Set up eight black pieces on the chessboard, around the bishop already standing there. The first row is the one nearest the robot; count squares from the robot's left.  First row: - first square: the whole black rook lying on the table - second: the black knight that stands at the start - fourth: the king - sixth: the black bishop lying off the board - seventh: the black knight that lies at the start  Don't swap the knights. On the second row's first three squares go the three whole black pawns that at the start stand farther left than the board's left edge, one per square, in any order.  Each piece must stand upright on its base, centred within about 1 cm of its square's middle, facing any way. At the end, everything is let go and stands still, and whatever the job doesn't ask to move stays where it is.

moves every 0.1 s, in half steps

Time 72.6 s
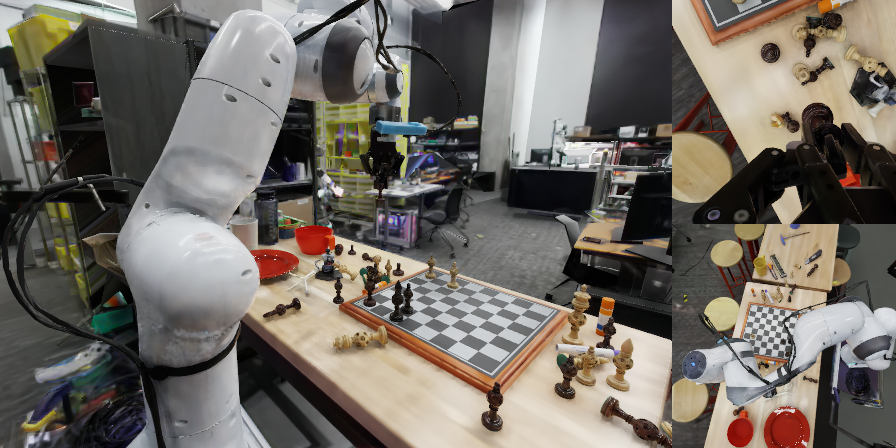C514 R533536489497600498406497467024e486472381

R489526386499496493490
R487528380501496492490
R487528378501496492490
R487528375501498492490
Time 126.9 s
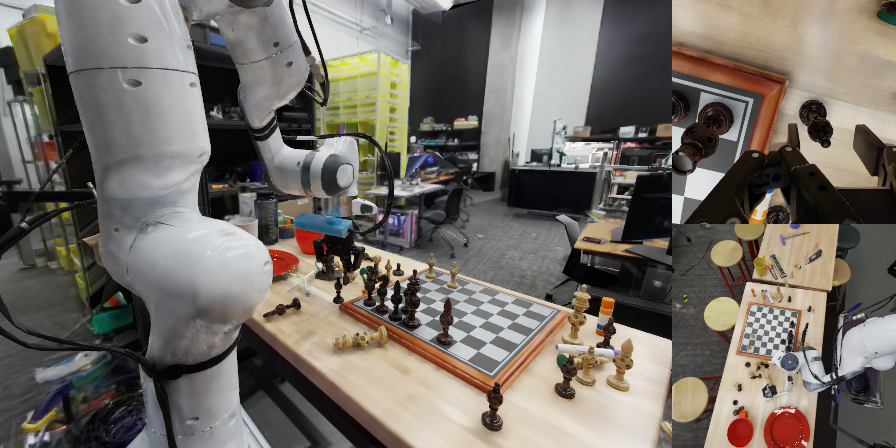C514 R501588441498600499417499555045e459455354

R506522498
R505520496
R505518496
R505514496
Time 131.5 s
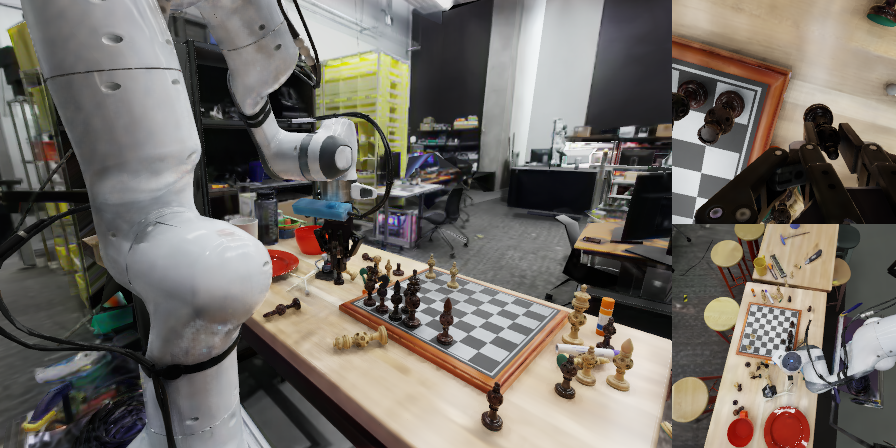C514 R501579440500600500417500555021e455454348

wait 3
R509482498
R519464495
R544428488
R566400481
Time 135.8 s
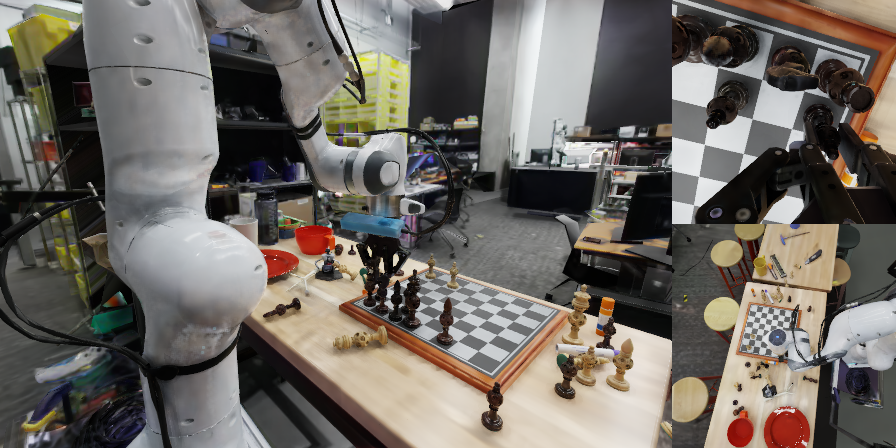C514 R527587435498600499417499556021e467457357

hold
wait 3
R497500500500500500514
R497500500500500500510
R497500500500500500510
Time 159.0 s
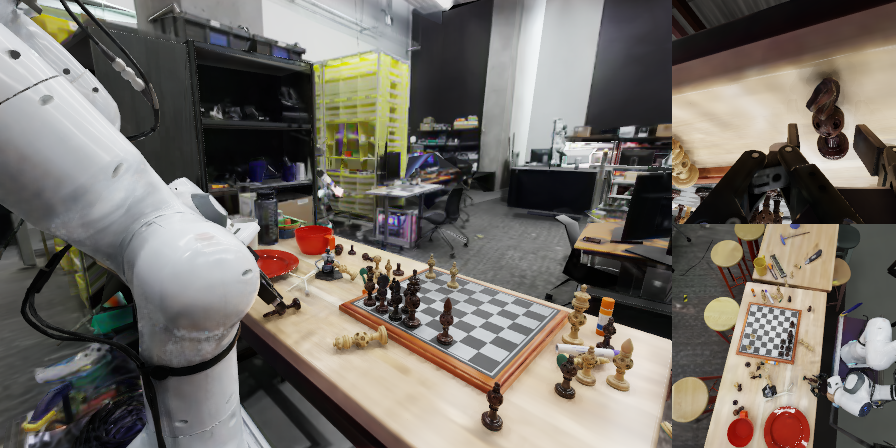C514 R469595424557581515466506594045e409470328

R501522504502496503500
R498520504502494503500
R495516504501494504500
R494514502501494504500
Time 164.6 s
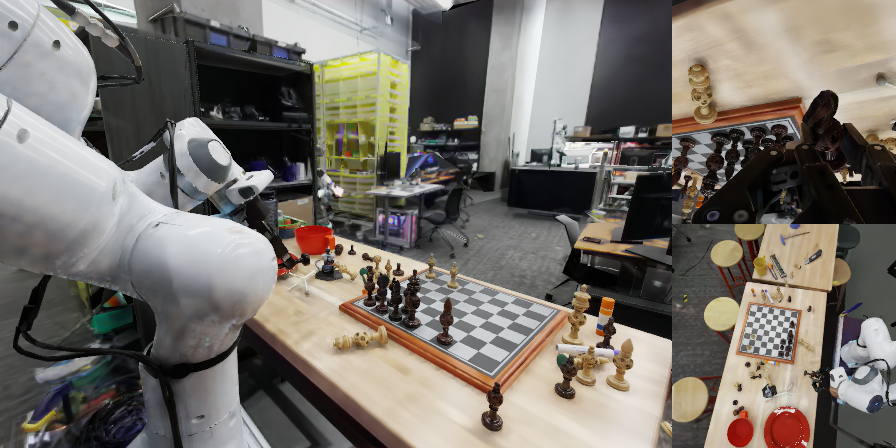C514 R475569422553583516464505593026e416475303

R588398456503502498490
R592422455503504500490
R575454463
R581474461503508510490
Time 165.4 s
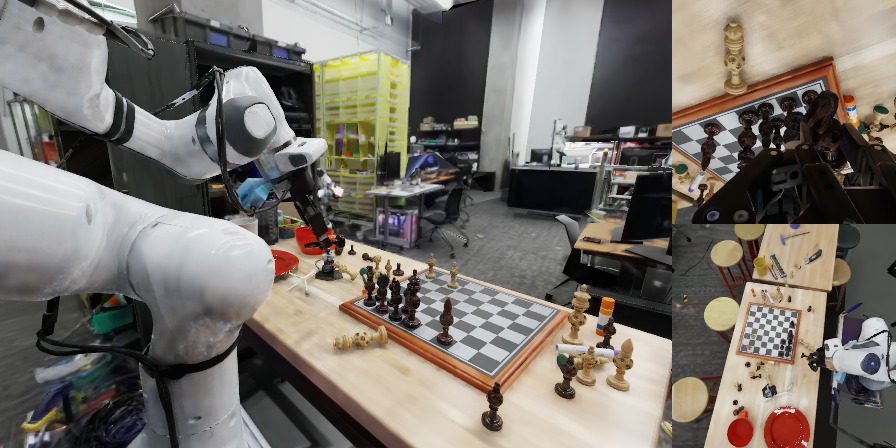C514 R496554412538590520468493595026e415482294

R569492471500514526490
R574490471499516531490
R582488471499520537490
R568490476498516530490
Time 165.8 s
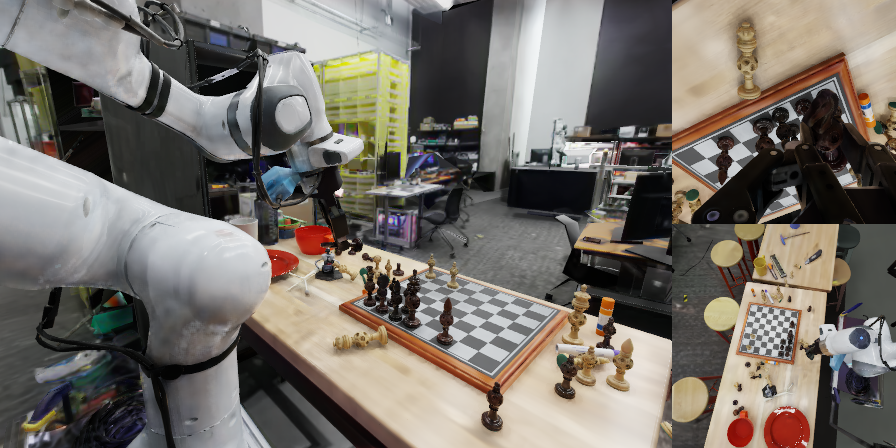C514 R505553407524595521476485596026e418477298

R580488475497518535490
R584490471497520541490
R571492477495518532490
R583492472495520535490
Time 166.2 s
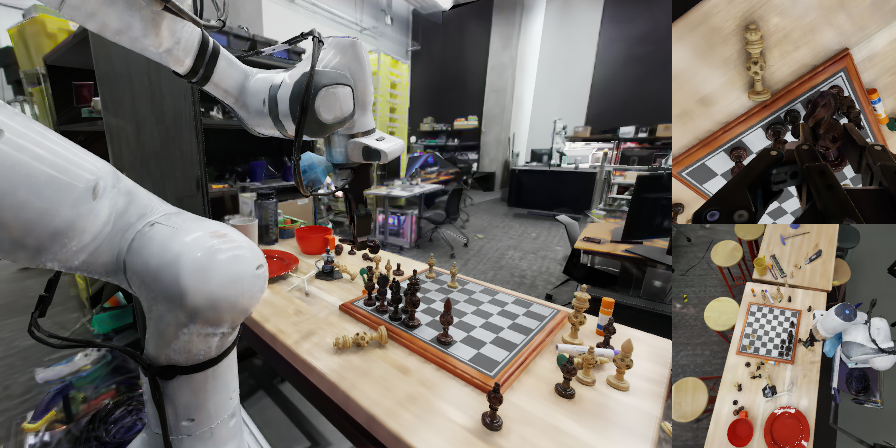C514 R513552403509597521485480597026e424470304

R590492469493520539490
R577494475492518532490
R589494470491520537490
R593494467490520542490
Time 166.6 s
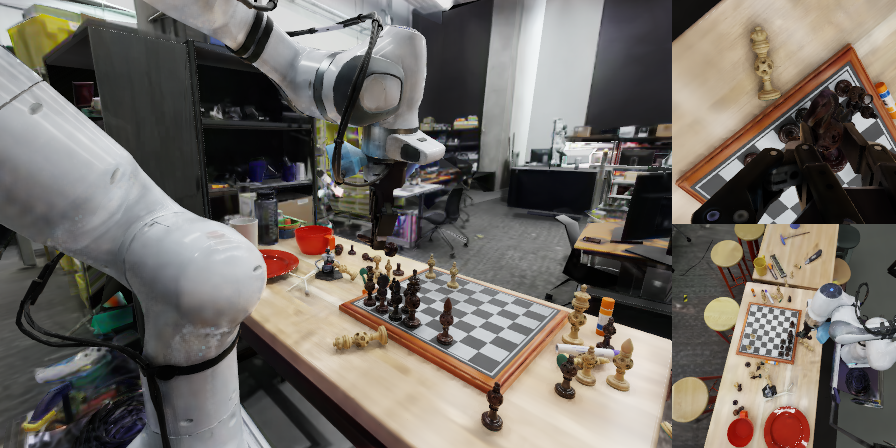C514 R521550400493597521495478597026e433463312

R579496471491518533490
R591496466489518534490
R597498464488520540490
R580498469488516533490
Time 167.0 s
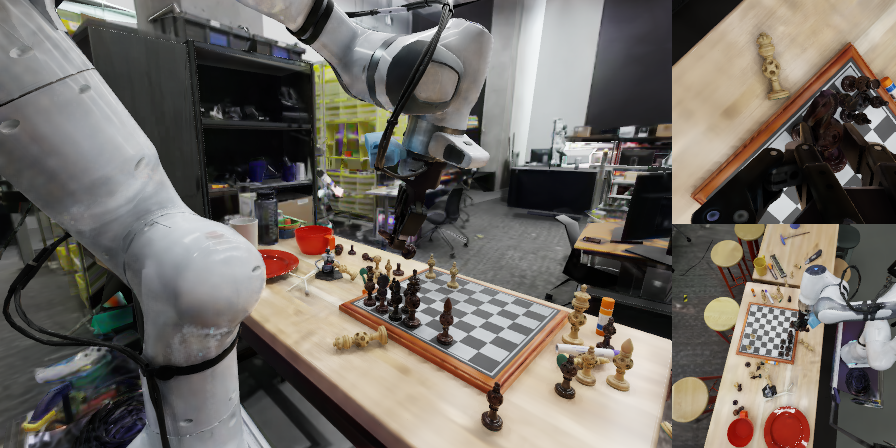C514 R529548396476595522505479598026e445457321

R592500465486518537490
R597500461484520541490
R582502468485516532490
R594504464483518536490
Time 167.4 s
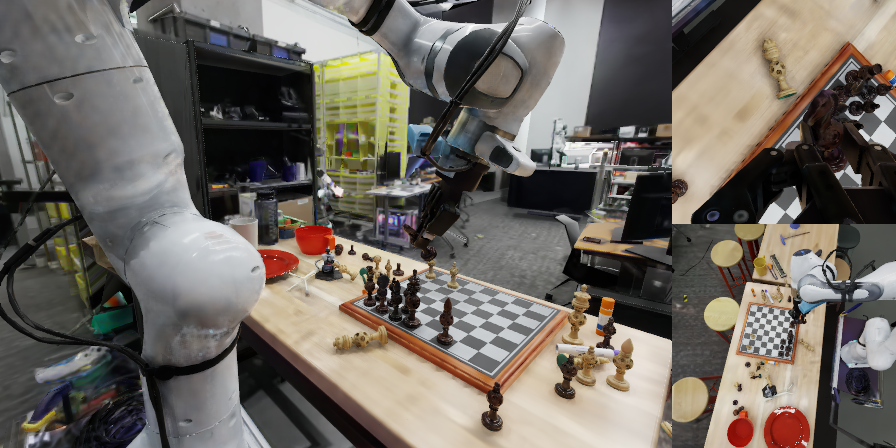C514 R538547392461590522514483597026e458455332

R599504460481518541490
R583504467482516532490
R593506462480516536490
R593508459477516541490
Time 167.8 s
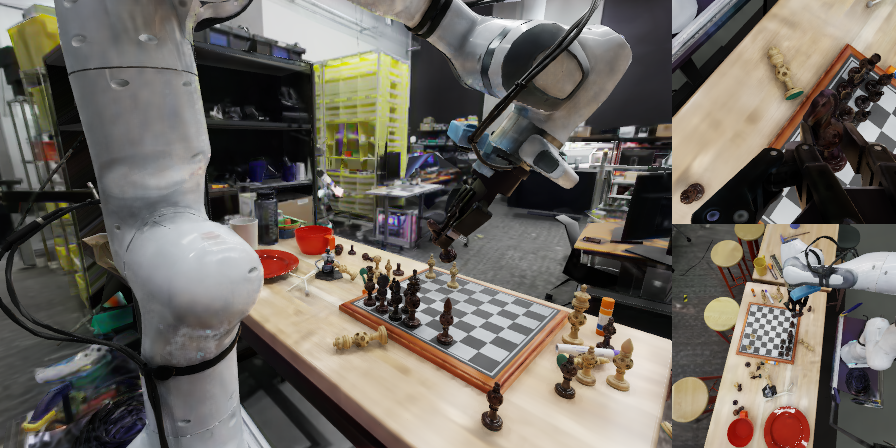C514 R546545388447582521522489597026e472456343

R587516462475516548490
R585530463473518552490
R567566472471516554490
R552596479470516555490
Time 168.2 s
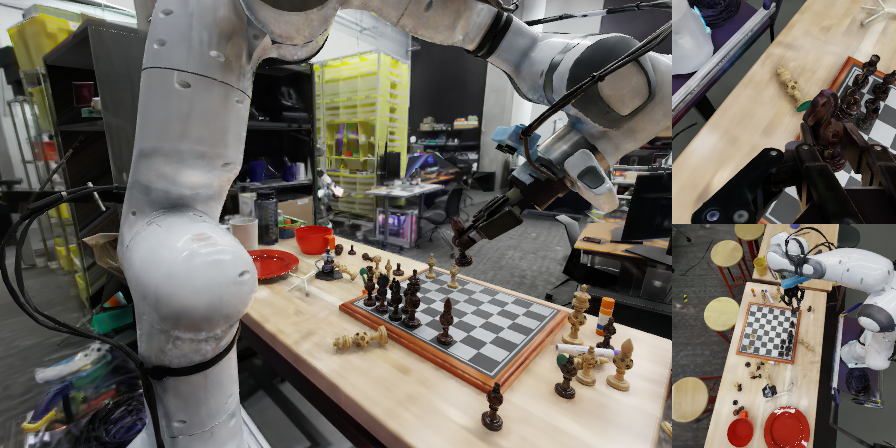C514 R553547385430569520529502596026e490464356

R539584482474512541490
R530592484475510536490
R525590483475508530490
R520582484477508529490
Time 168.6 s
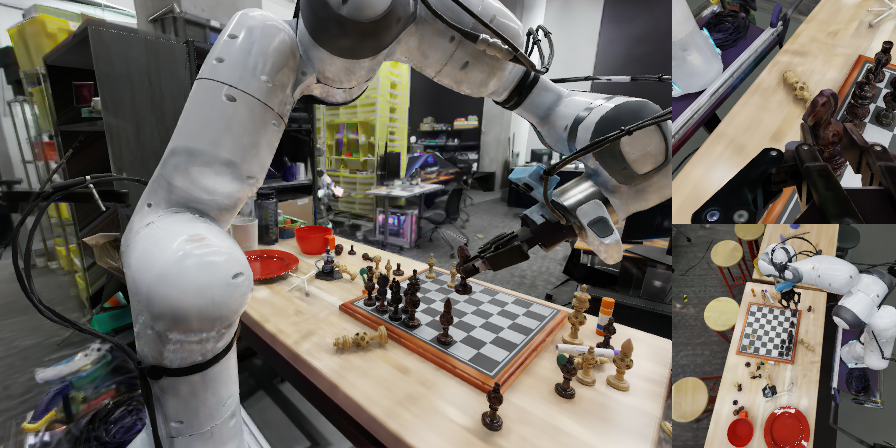C514 R555558385421558518530512595026e502473363

R520592484479508522490
R519598482481510518490
R518596483482508512490
R516590482483508508490
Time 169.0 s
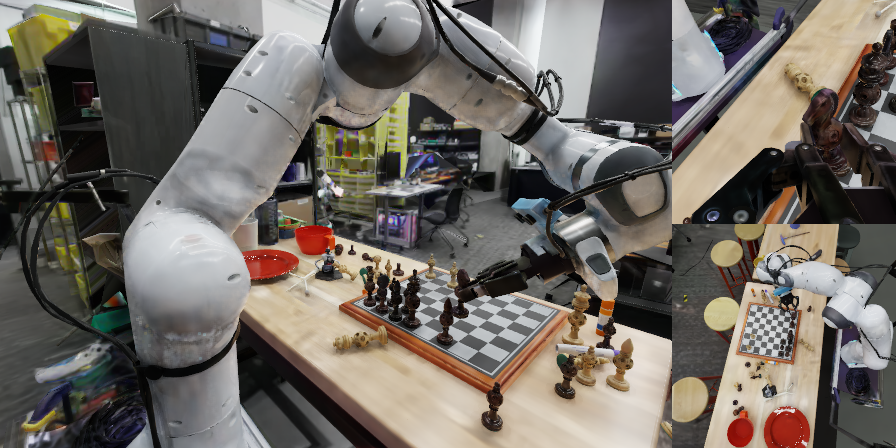C514 R555570385416551516529518594026e510481367

R518582483485506504490
R518572483488506502490
R518562483490506500490
R516556482490506500490
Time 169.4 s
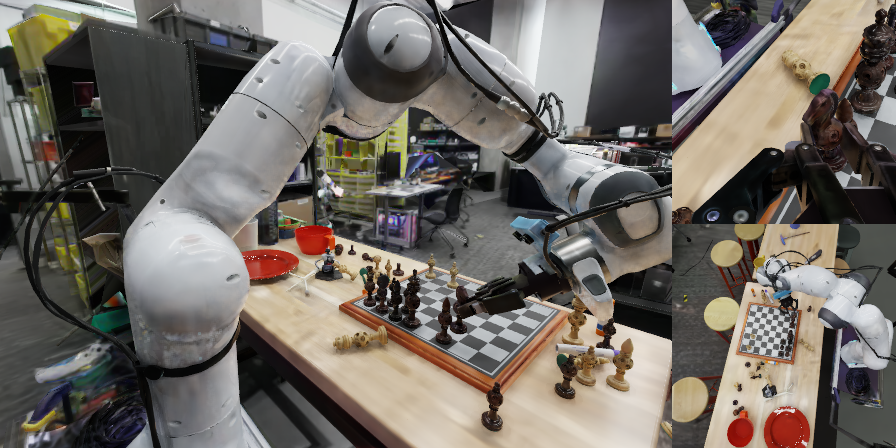C514 R556577385415550516529520594026e513484368

R516550482490506500490
R516548482490506500490
R515548483490506500490
R513548482490506500490
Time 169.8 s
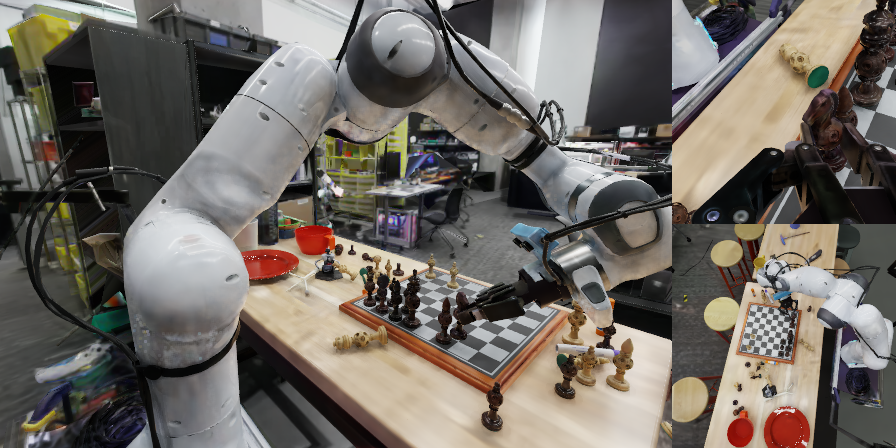C514 R556580386415551516530520593026e514486368

R513548482490506500490
R512542480490506500490
R512536480488506502490
R511532481488506502490
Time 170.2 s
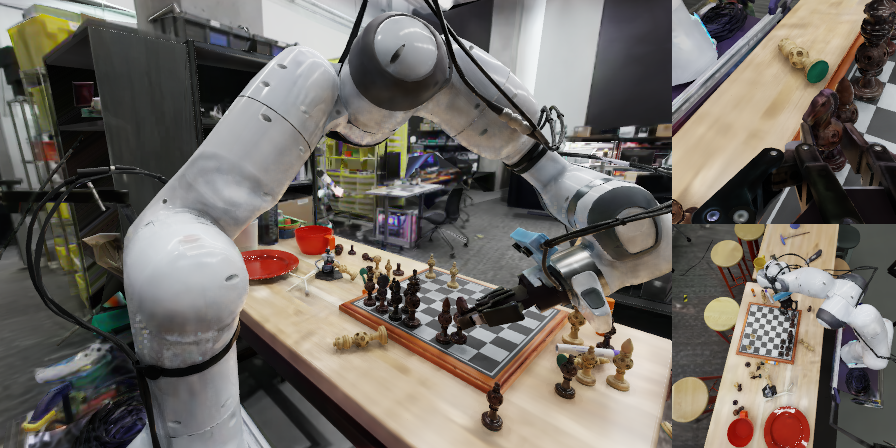C514 R556582385415551516530520593026e514487369

R512530483490506500490
R512528483490506500490
R512528483490506500490
R509524483488504502490
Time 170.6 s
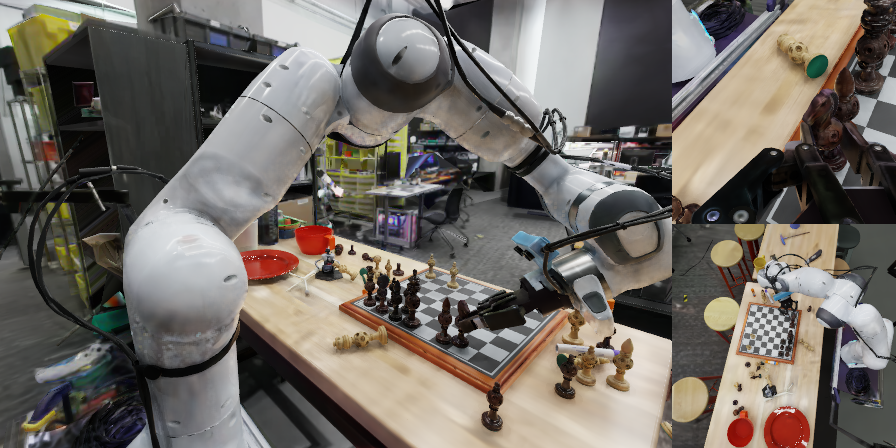C514 R557583385416551517531520593026e515487368

R507518487491502502490
R505510491493500501490
R503502495
R501502494
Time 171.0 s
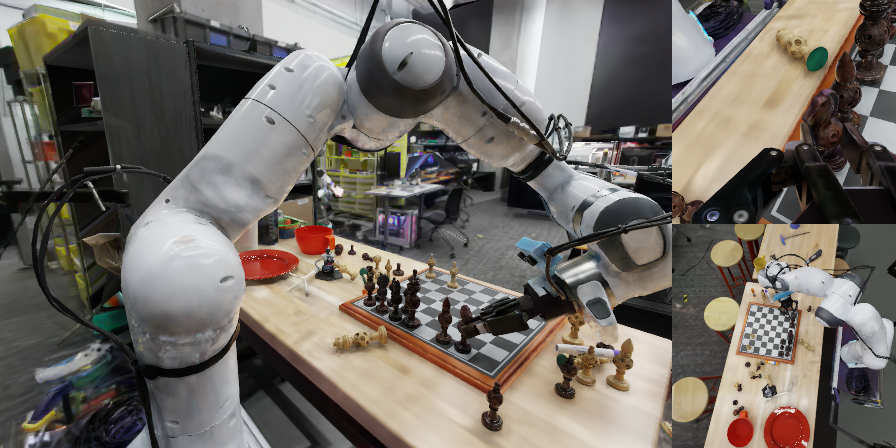C514 R558586384416551517533523592026e516489367

R499502496
R499500496
R498500497
R498500497
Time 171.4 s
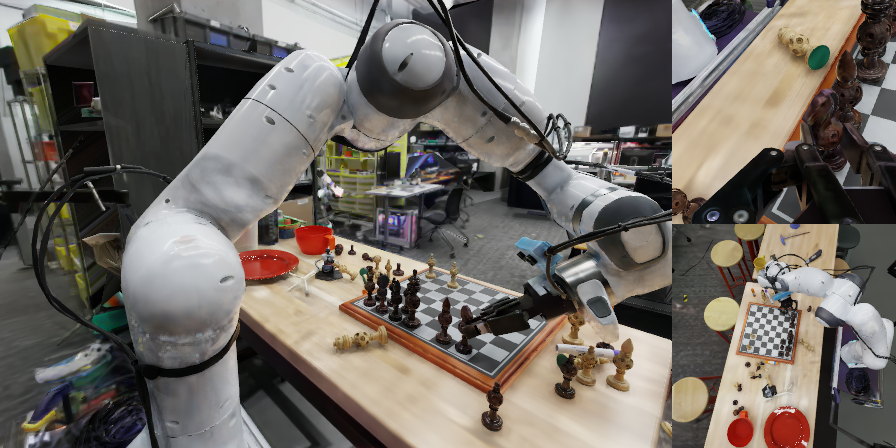C514 R558586383416551516532524592026e516489368

hold
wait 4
R499500498500500500514
R499500498500500500513
R497500500500500500513
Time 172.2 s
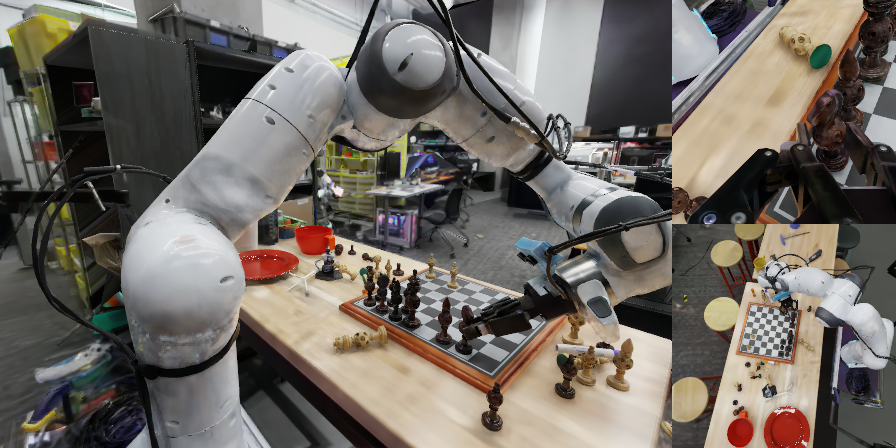C514 R558586383416551515532525592035e516489368

R498500501501500502507
hold
R498498504
R498498504
R498496504
R498496504
R498496504
R498496504
R502486503
R508474501
R522440498
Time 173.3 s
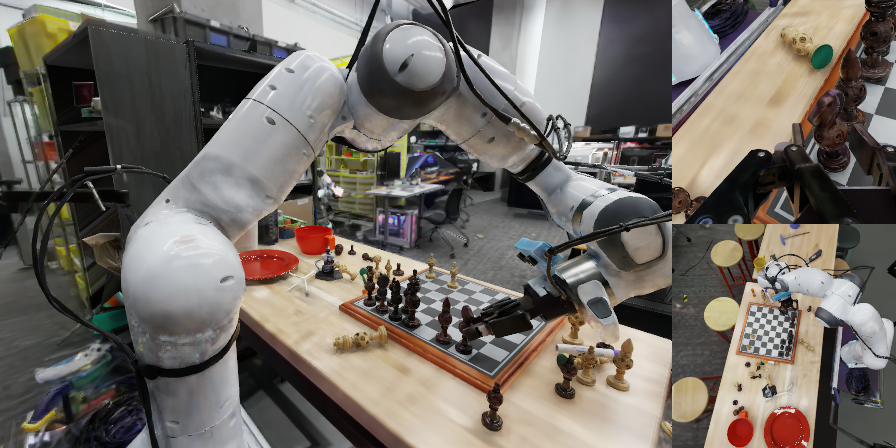C514 R558585383415551515531525592039e516489367

R535406495
R548380493
R554366490
R550382489
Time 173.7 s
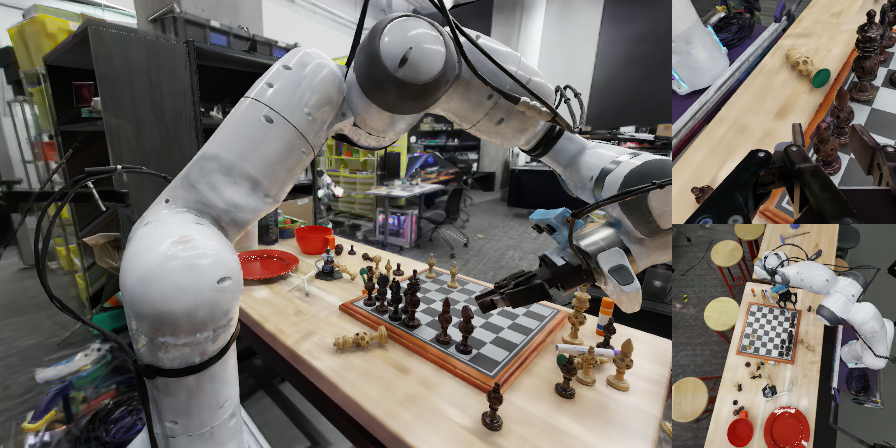C514 R563570382415551515530523593039e516488365

R543402489
R528442493
R516470498
R508488501
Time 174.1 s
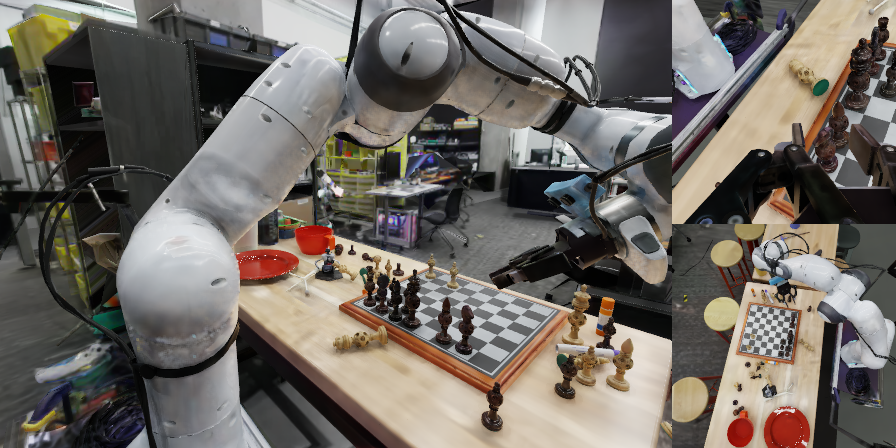C514 R567561381416552516531522593039e517487363

R506496501
R506498501
R506498501
R506498501
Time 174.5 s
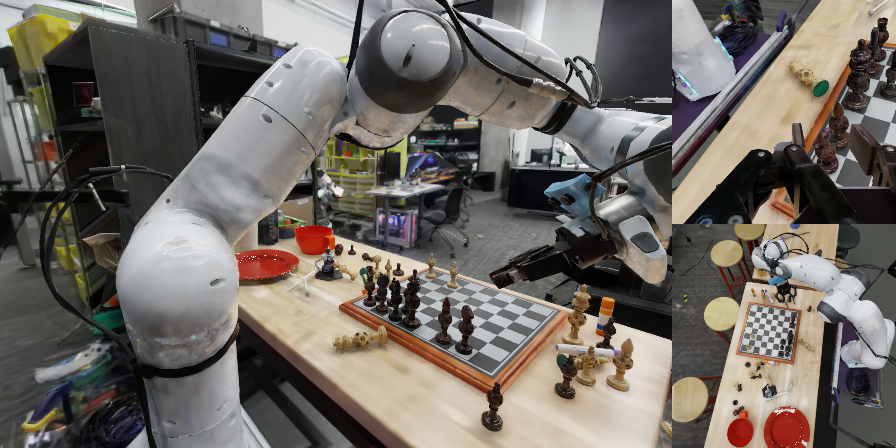C514 R567560381415551515531523592039e517488363

R506498501
R504498499
hold
hold
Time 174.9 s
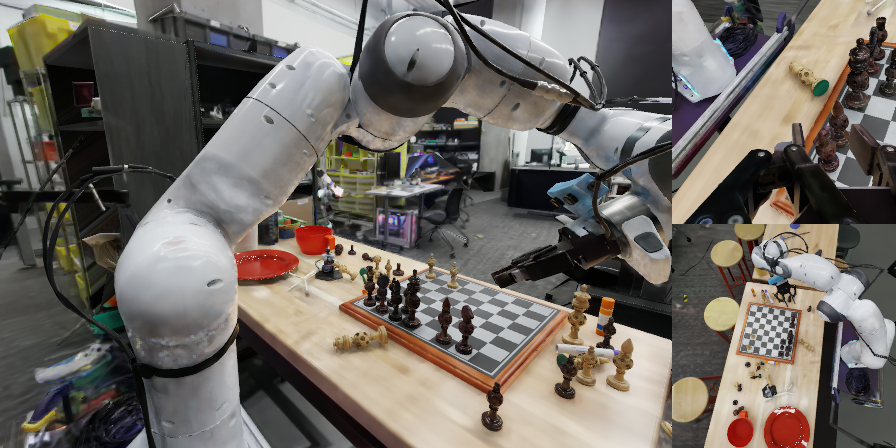C514 R568560381415551516531524592039e518489362

hold
hold
hold
hold
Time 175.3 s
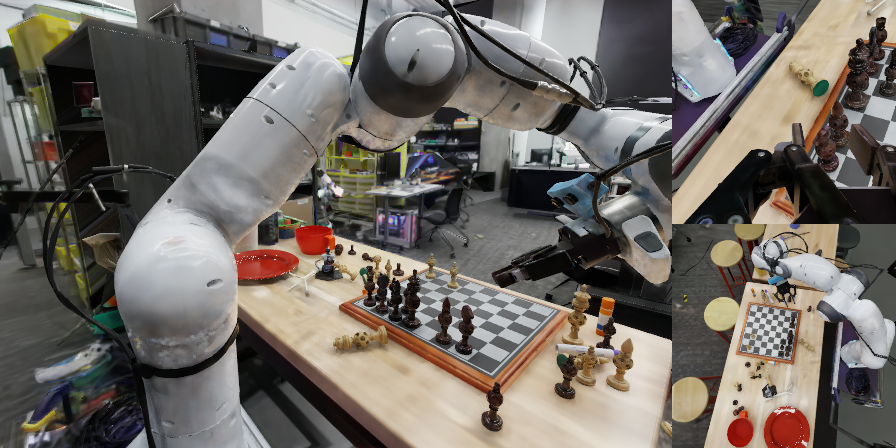C514 R568560381415551516531524592039e518489362

hold
hold
hold
hold
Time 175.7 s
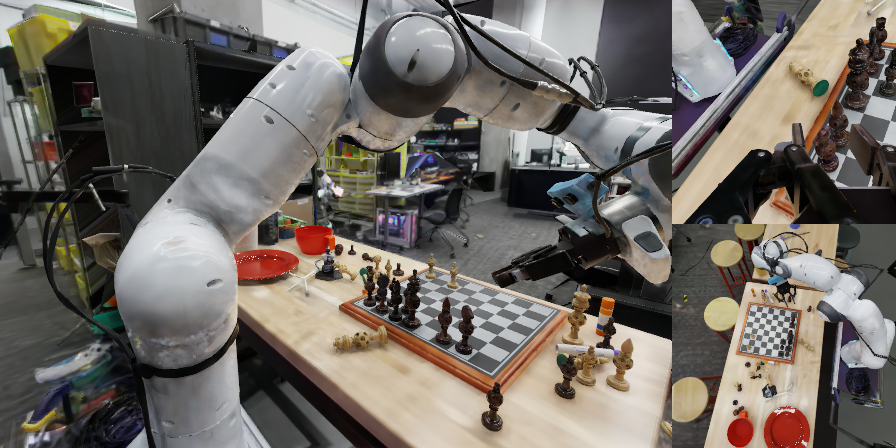C514 R568560381415551516531524592039e518489362

hold
hold
hold
hold
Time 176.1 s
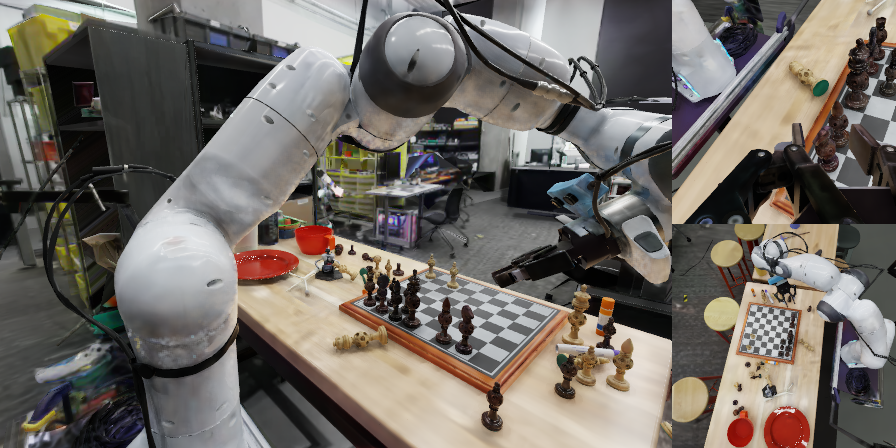C514 R568560381415551516531524592039e518489362

done
